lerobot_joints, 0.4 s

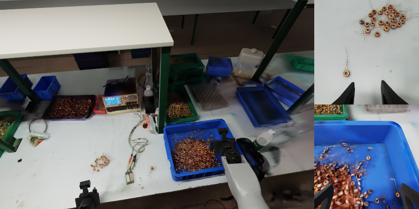R joints 5 -8 0 84 0 -28 0, 597 -299 155, 78 -8 -62, 1 -99 14, 89. L joints -30 10 8 -91 14 15 -7, 353 406 68, 70 24 -67, 25 -96 -9, 33. Torso joints -80. Base. Camera 158 61 975, 66 0 -75, 0 -100 0
{"right_j1.pos": 4.5, "right_j2.pos": -8.0, "right_j3.pos": 0.1, "right_j4.pos": 83.9, "right_j5.pos": 0.2, "right_j6.pos": -28.3, "right_j7.pos": -0.4, "right_grip.pos": 99, "left_j1.pos": -30.2, "left_j2.pos": 9.7, "left_j3.pos": 8.4, "left_j4.pos": -91.4, "left_j5.pos": 14.0, "left_j6.pos": 15.3, "left_j7.pos": -7.4, "left_grip.pos": 37, "t1.pos": -79.5, "forward.pos": 0.0, "left.pos": 0.0, "turn_left.pos": 0.0}

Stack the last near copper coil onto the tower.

{"right_j1.pos": 4.5, "right_j2.pos": -8.0, "right_j3.pos": 0.1, "right_j4.pos": 83.9, "right_j5.pos": 0.2, "right_j6.pos": -28.3, "right_j7.pos": -0.4, "right_grip.pos": 99, "left_j1.pos": -30.4, "left_j2.pos": 9.6, "left_j3.pos": 11.8, "left_j4.pos": -90.0, "left_j5.pos": 16.2, "left_j6.pos": 14.6, "left_j7.pos": -7.4, "left_grip.pos": 38, "t1.pos": -79.5, "forward.pos": 0.0, "left.pos": 0.0, "turn_left.pos": 0.0}
